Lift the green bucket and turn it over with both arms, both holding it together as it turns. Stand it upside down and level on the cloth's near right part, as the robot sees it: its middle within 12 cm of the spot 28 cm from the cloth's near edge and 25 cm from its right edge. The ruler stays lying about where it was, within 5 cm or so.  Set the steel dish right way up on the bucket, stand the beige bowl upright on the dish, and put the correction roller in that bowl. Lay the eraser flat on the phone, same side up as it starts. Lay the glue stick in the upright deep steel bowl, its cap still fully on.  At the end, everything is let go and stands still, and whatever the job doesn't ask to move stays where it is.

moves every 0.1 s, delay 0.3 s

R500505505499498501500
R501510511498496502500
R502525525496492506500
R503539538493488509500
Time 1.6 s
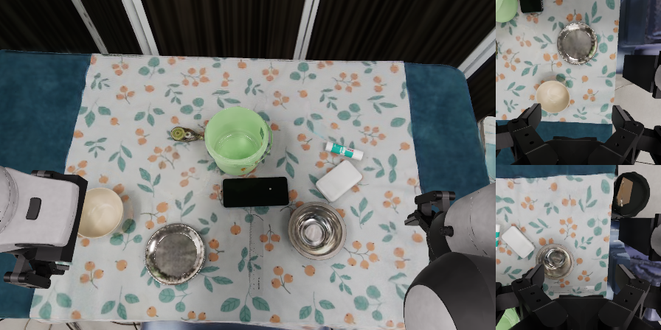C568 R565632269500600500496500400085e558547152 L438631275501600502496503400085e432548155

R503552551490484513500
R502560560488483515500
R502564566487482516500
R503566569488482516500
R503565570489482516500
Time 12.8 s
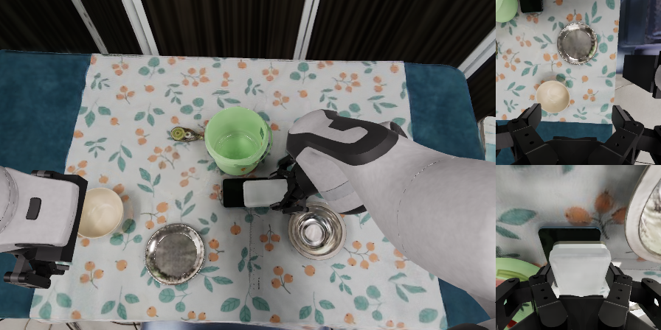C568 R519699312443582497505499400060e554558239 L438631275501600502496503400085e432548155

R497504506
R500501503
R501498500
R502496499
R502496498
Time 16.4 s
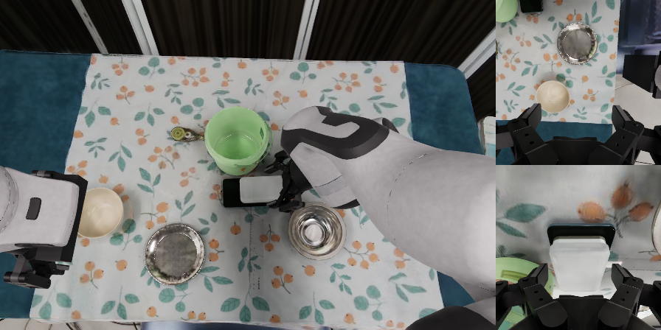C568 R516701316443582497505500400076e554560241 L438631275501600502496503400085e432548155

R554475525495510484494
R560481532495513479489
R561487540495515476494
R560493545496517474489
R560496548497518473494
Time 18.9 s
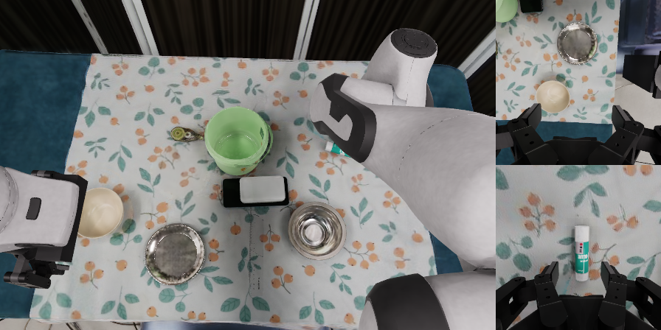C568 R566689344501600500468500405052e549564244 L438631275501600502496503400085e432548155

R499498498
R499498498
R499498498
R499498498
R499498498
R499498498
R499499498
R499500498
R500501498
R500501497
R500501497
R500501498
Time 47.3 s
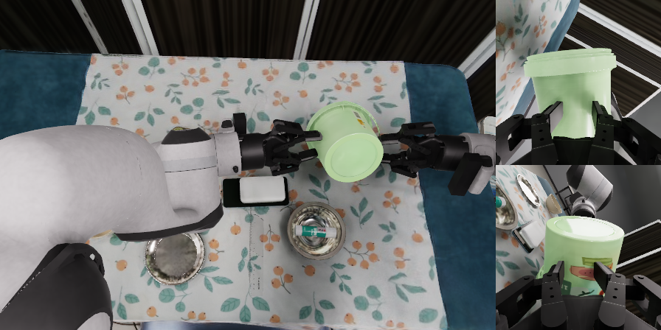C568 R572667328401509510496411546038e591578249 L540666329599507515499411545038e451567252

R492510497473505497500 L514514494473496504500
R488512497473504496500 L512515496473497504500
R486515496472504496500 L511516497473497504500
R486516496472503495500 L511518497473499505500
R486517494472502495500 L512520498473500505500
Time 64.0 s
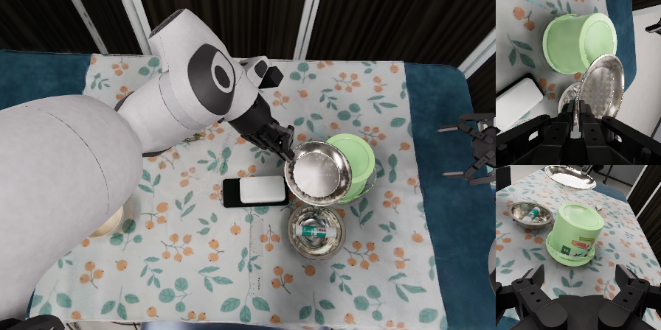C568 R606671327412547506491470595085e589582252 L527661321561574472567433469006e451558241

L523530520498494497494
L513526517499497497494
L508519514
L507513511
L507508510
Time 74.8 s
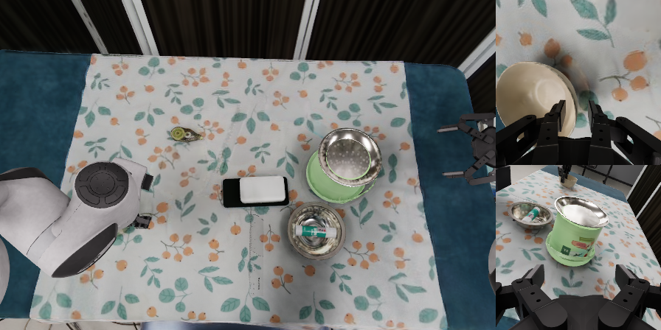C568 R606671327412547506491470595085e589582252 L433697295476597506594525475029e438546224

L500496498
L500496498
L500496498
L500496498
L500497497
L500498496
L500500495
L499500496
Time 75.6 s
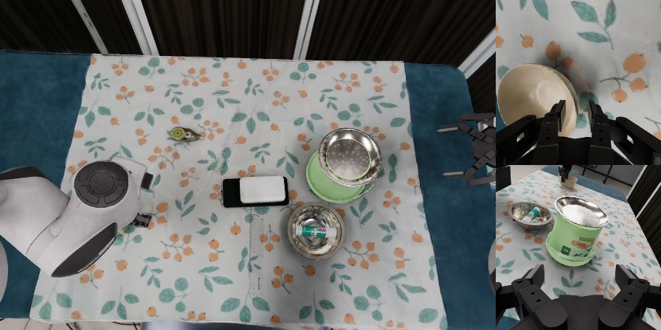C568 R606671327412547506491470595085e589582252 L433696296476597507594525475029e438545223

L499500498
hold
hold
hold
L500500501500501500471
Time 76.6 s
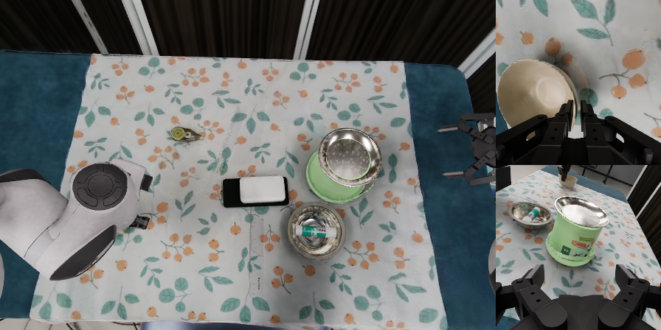C568 R606671327412547506491470595085e589582252 L433696295476597506594525476008e437545222

L500501501500501500495
hold
hold
hold
hold
L500496501
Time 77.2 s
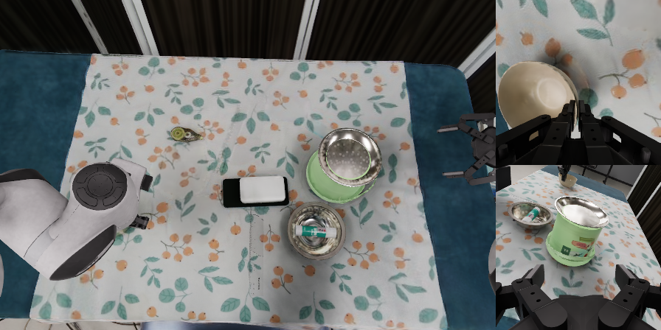C568 R606671327412547506491470595085e589582252 L433695295476597506593525475005e437545222

L500491501
L507479502499502499495
L514468502499504499495
L533462504498510498495
L550460505498516498495
L566462506498521497495
L574466506497524497495
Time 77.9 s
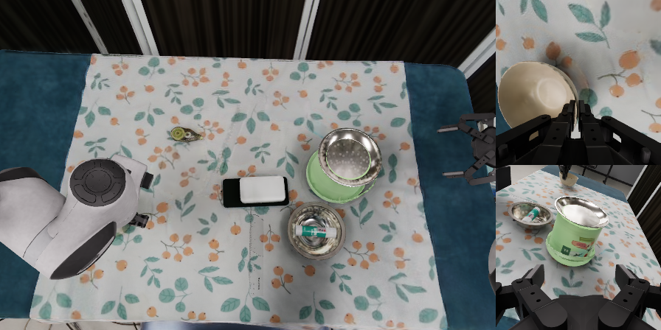C568 R606671327412547506491470595085e589582252 L434692296477597507592524471005e437544219

L577470507497525497495
L576472508497526498495
L575473509497526498495
L575473509497526498495
L575472509497526498495
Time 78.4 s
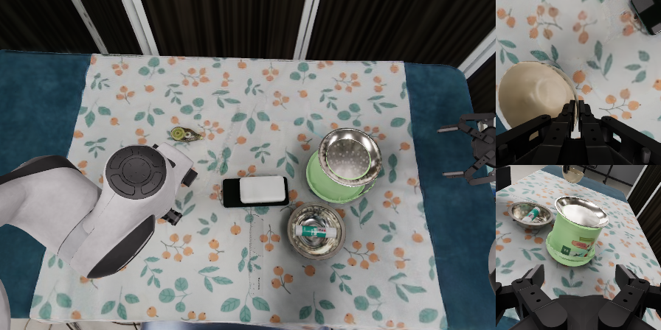C568 R606671327412547506491470595085e589582252 L458679299482598512580521445005e439541209

L575473510497526499495
L576474510498525499495
L577476510498525499495
L579479511498526499495
L580482512497526499495
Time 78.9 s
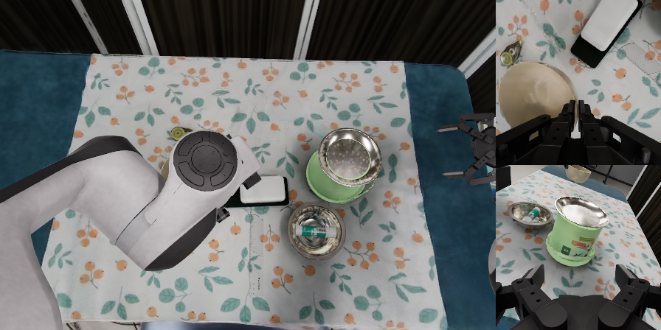C568 R606671327412547506491470595085e589582252 L485667302489598517556520419005e442541208

L582486513497526500495
L583489514497526500495
L585496515498526500495
L587501514498526500495
L588508514498526501495
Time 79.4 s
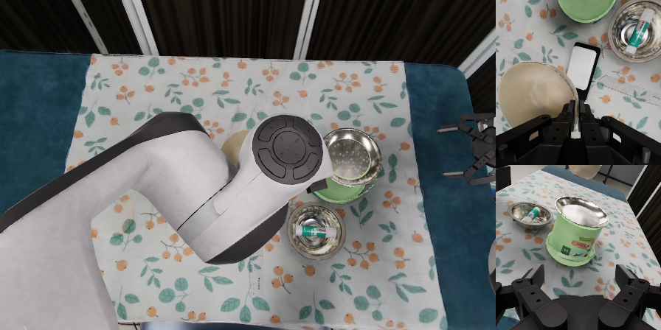C568 R606671327412547506491470595085e589582252 L511655305496597522524522406005e447542209

L588512515499526501495
L580517515499523501495
L571520515500520502495
L551525513500514502495
L535529510499508502495
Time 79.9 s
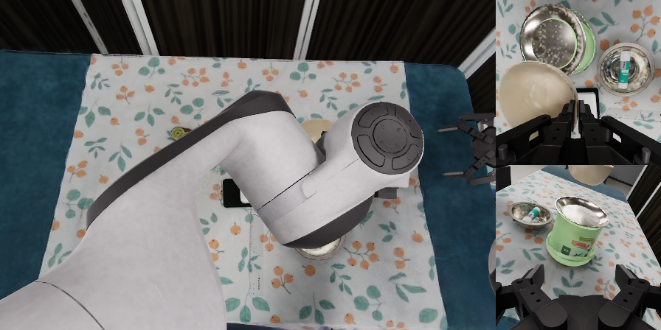C568 R606671327412547506491470595085e589582252 L539652308504597524490525404005e457547218

L521528507499504501495
L513526505
L511521504
L510517504
L509513504
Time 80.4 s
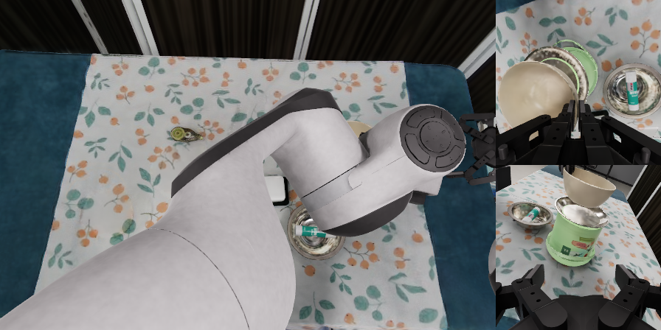C568 R606671327412547506491470595085e589582252 L553659311506597524476525406005e465553226

L509512504
L509510504
L509510504
L509509503
L509509503
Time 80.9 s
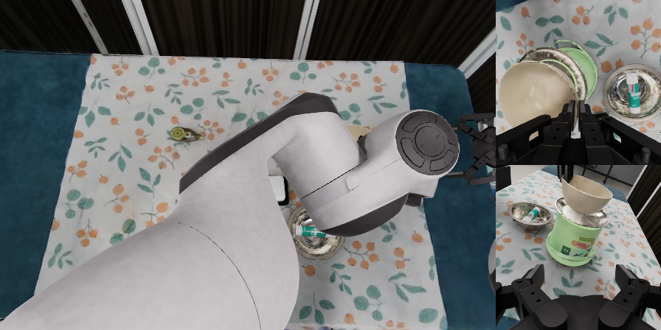C568 R606671327412547506491470595085e589582252 L553662311506597524475524406005e466555228

L508509503
L507506503
L505503502
L503500501
hold
L499501498
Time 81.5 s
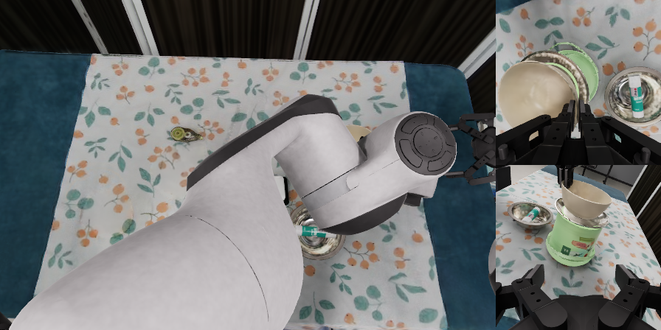C568 R606671327412547506491470595085e589582252 L555664312507597524474525407005e467556229

L498500498
L498500498
L498500498
L498500498
L498500498
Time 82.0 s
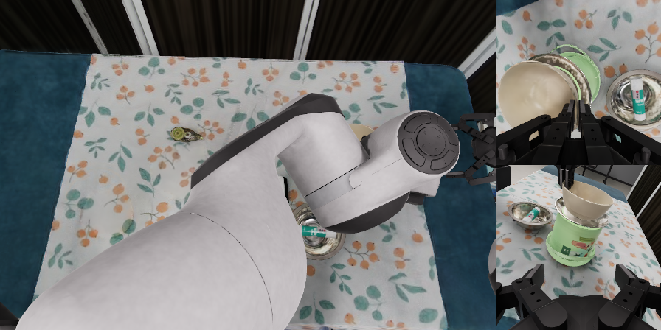C568 R606671327412547506491470595085e589582252 L556664312507597524475525406005e468556230

L498500498
L498500498
L498500498
L498500498
L498500498
L498500499
L498500499
L498500499
L498500499
L498500499
L498500499500500501523
L498500499500500501523
L498500499500500500522
L501498501501500499510
L502496502
L502496502
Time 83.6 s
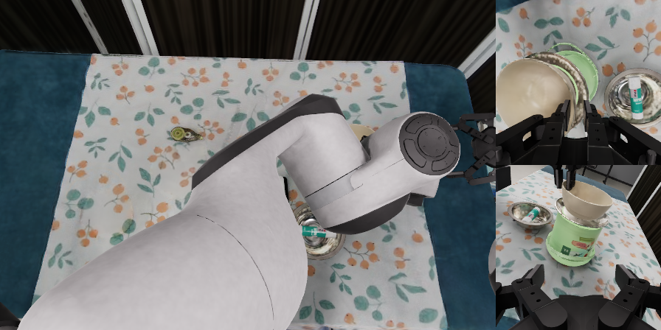C568 R606671327412547506491470595085e589582252 L555665311505597523475524406022e468556230

L502496502
L502496502
L501497501
L500497501
L500498500
L499494498
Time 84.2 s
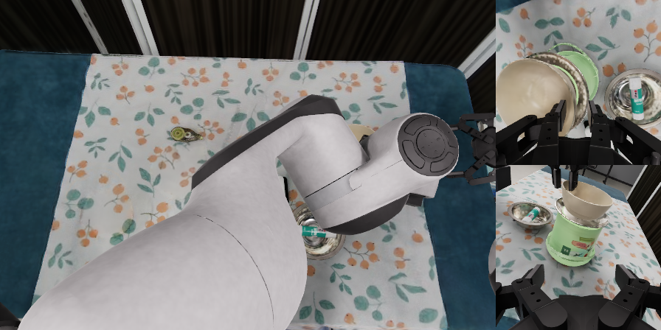C568 R606671327412547506491470595085e589582252 L556665312506597524475524406028e468556230

L499489496
L493480496
L487472495498500501500
L469476501496500502507
L453482508495500502507
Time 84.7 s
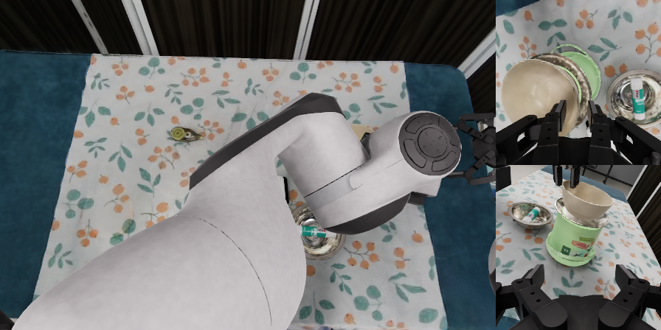C568 R606671327412547506491470595085e589582252 L556663312507597525475526407028e467556229

L437496518493500501510
L428507523492500501500
L426517525491500501507
L429523525491500500500
L435528523491500499507
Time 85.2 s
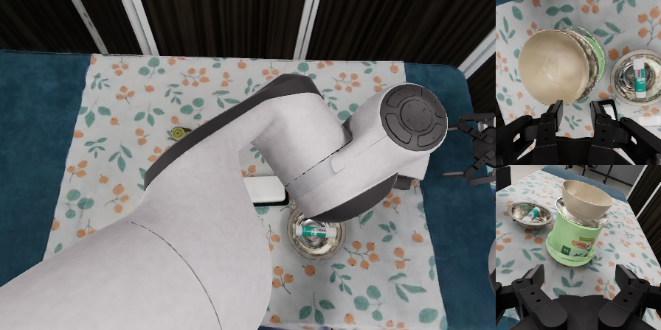C568 R606671327412547506491470595085e589582252 L544655317505597524476525406037e461552226

L439530523492501499500
L441532525492501498507
L443535527493501498500
L444538530493501498507
L445541532493501498500
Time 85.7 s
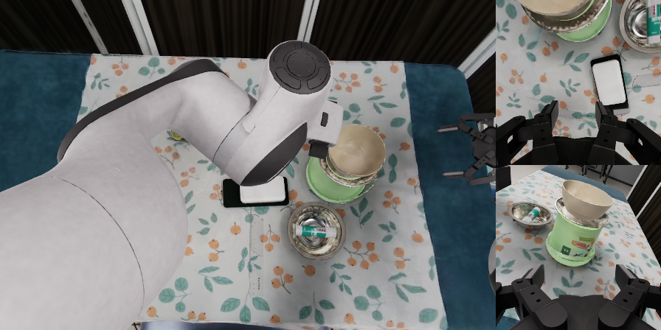C568 R606671327412547506491470595085e589582252 L515662328501599517478516404046e454551229

L446542533492501497507
L447541535492500497500
L447540538493500497507
L448539540493500497500
L450539539493501497500
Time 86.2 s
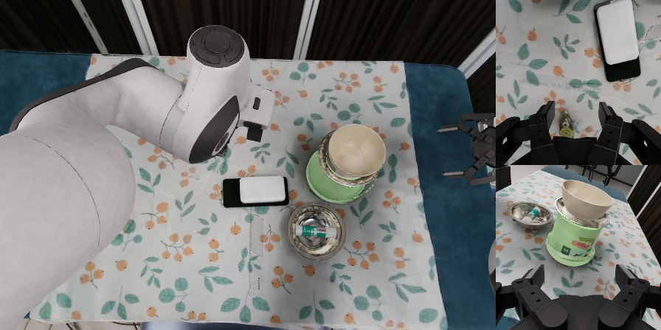C568 R606671327412547506491470595085e589582252 L489673337498599510479510403055e449554236

L452538537493501497500
L465532530493501497500
L476526524494501497500
L492518517495501496500
L503512511496501496500
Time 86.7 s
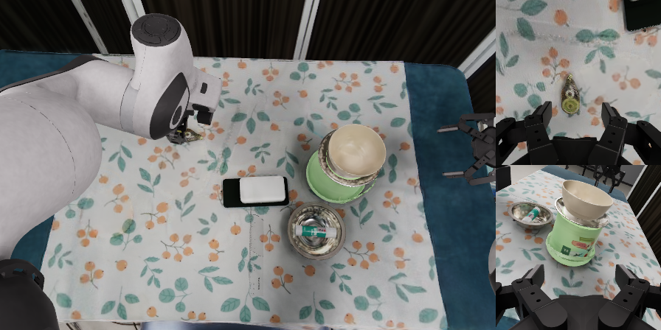C568 R606671327412547506491470595085e589582252 L466684349497600505481504402061e444561246

L508509507496502496500
L509508505497502496500
L509508505497502496500
L509508504497502496500
L507508504497501497500
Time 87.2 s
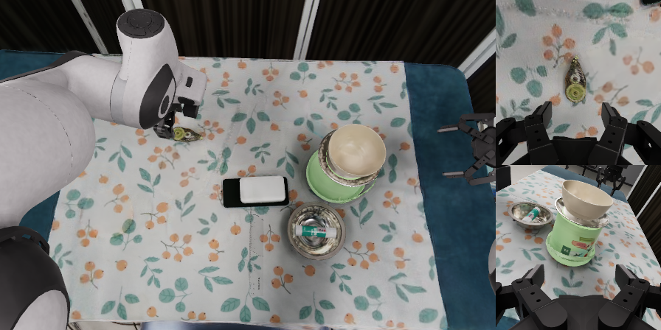C568 R606671327412547506491470595085e589582252 L459687353496600503481502402061e443565251

L505507504498501498500
L502505504
L500502502
hold
L498497499
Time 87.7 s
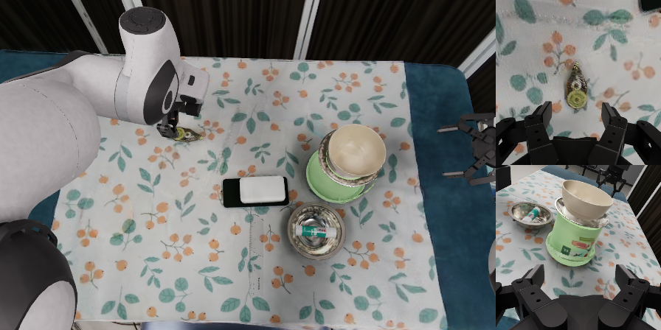C568 R606671327412547506491470595085e589582252 L462689354499600500480500402061e443567253

L499496498
L499497498
L500497497
L500497497
L500497497
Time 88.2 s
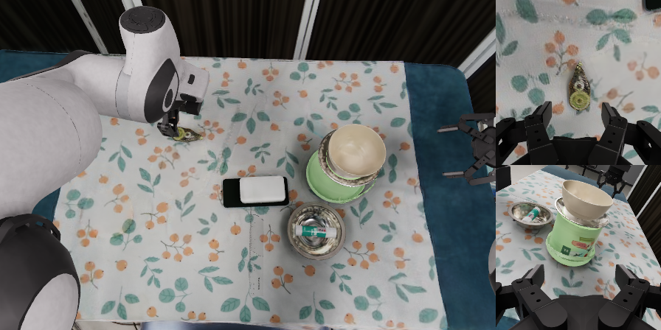C568 R606671327412547506491470595085e589582252 L462690355500600500480500402061e443568254

L499497497
L499497497
L499497497
L499498497
L499498497
L499500497
L499500497
L499501498
hold
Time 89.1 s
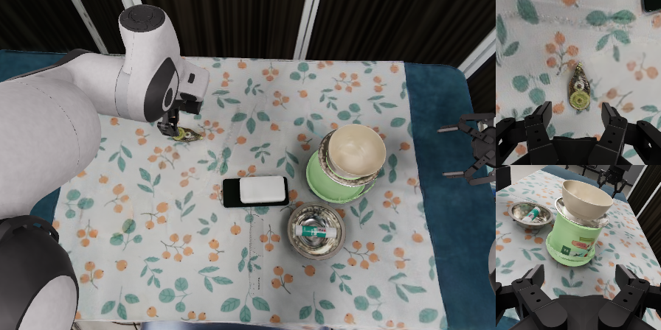C568 R606671327412547506491470595085e589582252 L462689355500600500480500402061e443567253

hold
hold
hold
hold
L501512503501502500500
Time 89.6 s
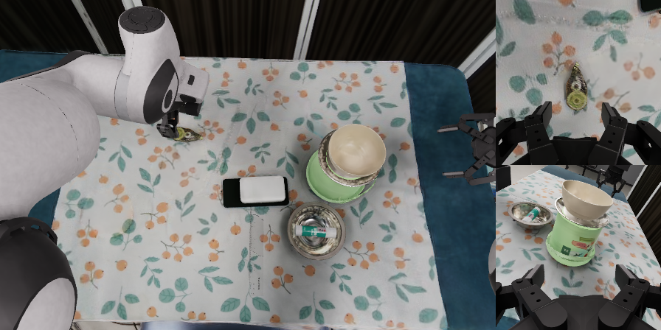C568 R606671327412547506491470595085e589582252 L462689353500600500480500402061e443567253

L501522504501504500500
L502530505501506500500
L502534507500506500500
L502534508500504500500
L502531508
L502526510
L502522510
L502520510
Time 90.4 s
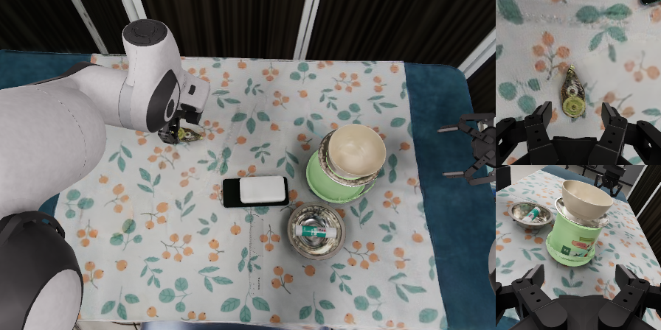C568 R606671327412547506491470595085e589582252 L462695352500600499475499403061e443569255

L501519511
L501520510
L501519510
L501516511
L501514511
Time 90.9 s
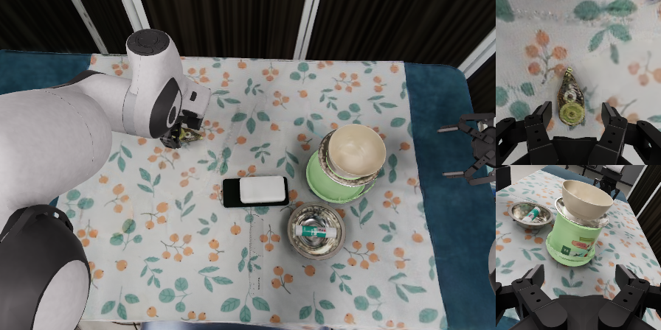C568 R606671327412547506491470595085e589582252 L462701352500600499475499403061e443571256

L501511511
L501510511
L501510511
L501510511
L500509509
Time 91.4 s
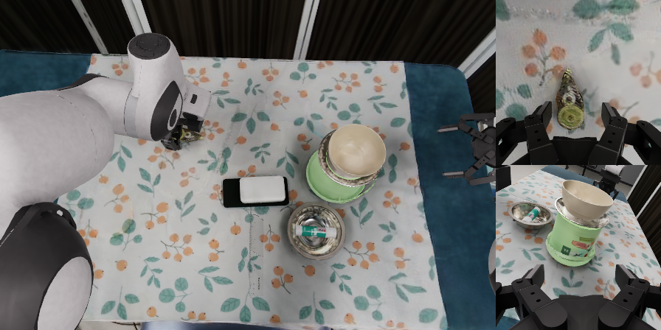C568 R606671327412547506491470595085e589582252 L462703351500600499475499403061e443573257

L500506506
L500502503
hold
L500496499
L500496497
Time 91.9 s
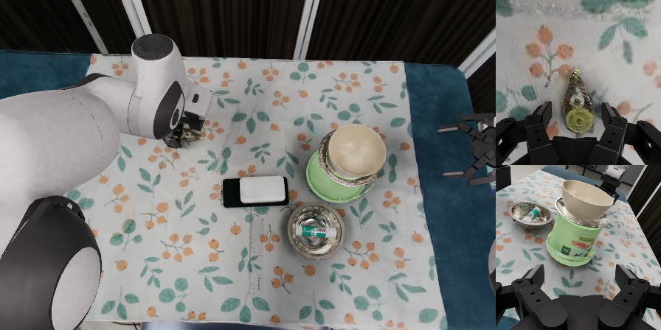C568 R606671327412547506491470595085e589582252 L462706354500600500474500403061e443576259

L500496497
L500497496
L500497496
L500497496
L499497496
L499497496
L499497496
L499497496
L500498496
L500499497
L500500498
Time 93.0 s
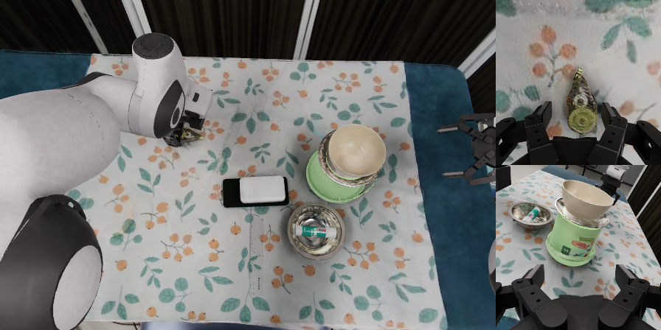C568 R606671327412547506491470595085e589582252 L462706355500600500474500403061e443576260

hold
hold
hold
hold
L500500501500500500460
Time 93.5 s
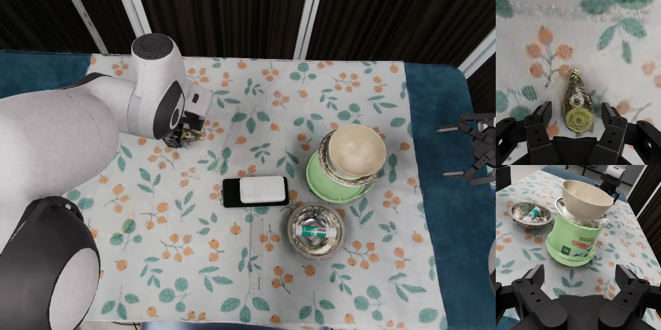C568 R606671327412547506491470595085e589582252 L462705354500600500474500403061e443575259

L500500501500500500460
L500500501500500500460
L500500501500500500460
L500501500500500500465
L500501500500500500465
L500501500500500500465
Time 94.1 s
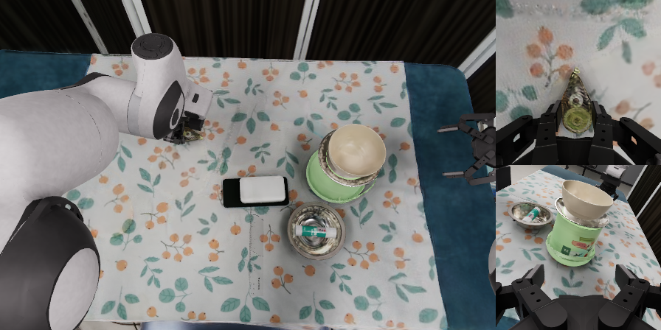C568 R606671327412547506491470595085e589582252 L462705354500600500474500403035e443575259

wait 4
L500495500
L500490500
L507476498
L513463496
L530453491
L544448485500499500490
L556449480
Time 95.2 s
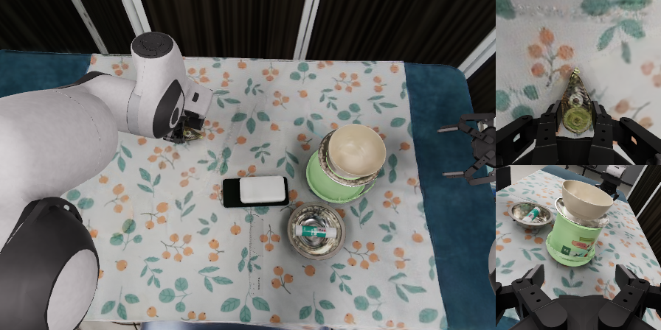C568 R606671327412547506491470595085e589582252 L463703354500600500474500404035e444574258

L563451476500498501490
L565454474
L563456475
L561457476
L560457478
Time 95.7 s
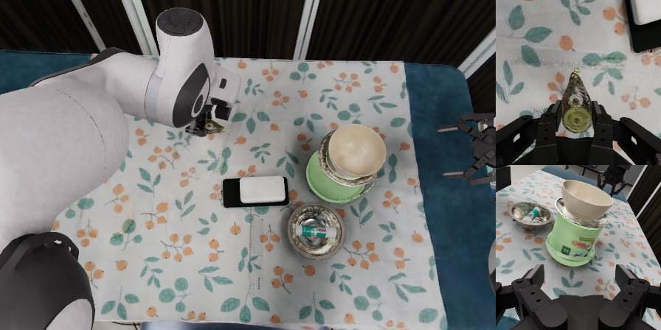C568 R606671327412547506491470595085e589582252 L481686350501600500475500403035e448566251

L560456480500498501490
L561455482
L562455483
L564455484
L565458484500498500490
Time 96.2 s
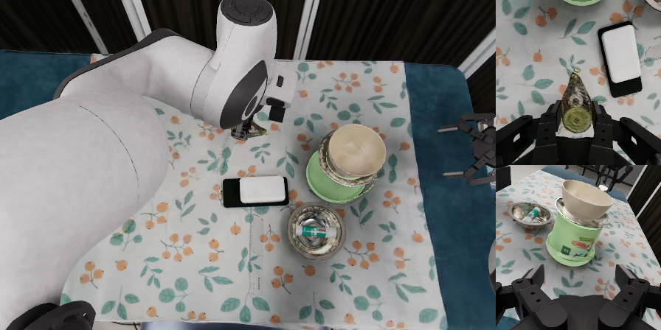C568 R606671327412547506491470595085e589582252 L502672342500600500476500403035e454561244

L566460485
L569473484
L572485485
L574501485500499500490
L576514487
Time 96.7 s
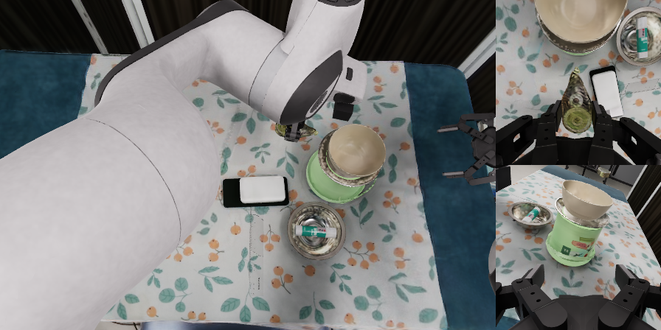C568 R606671327412547506491470595085e589582252 L528654333500600500478500402035e461559239

L564519492
L552518497
L533513503
L520507507
L511502507
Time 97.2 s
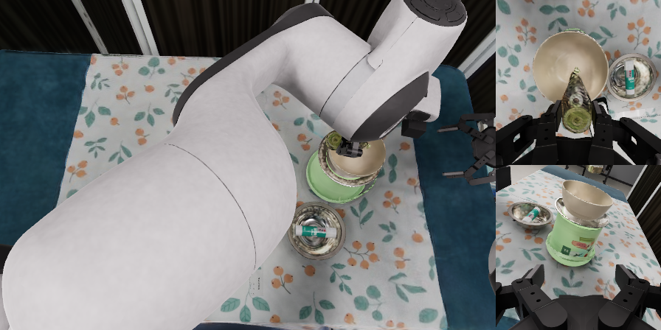C568 R606671327412547506491470595085e589582252 L549651325500600501479501402035e469563239

L509500506
L508501504
L508502504
L508503503
L507504502
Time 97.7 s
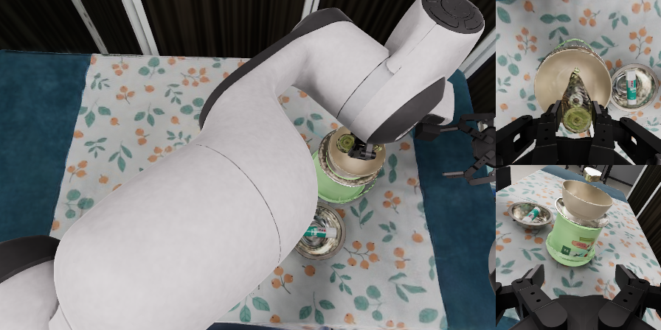C568 R606671327412547506491470595085e589582252 L556654324500600500479500402035e473568241

L505503501
L503501500
hold
L499498499
L498498499
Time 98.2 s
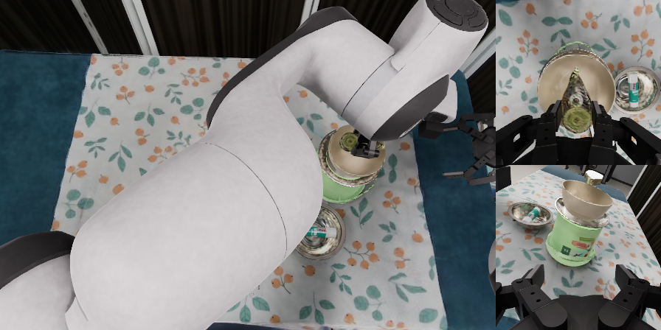C568 R606671327412547506491470595085e589582252 L558655325500600500479500402035e474570242

L498498499
L498499498
L499499498
L499499497
L499499497
L499499497
L499499497
L499499497
L499499497
L499499498
L499499498
L499499498
L499511498
L499521498
L500528500
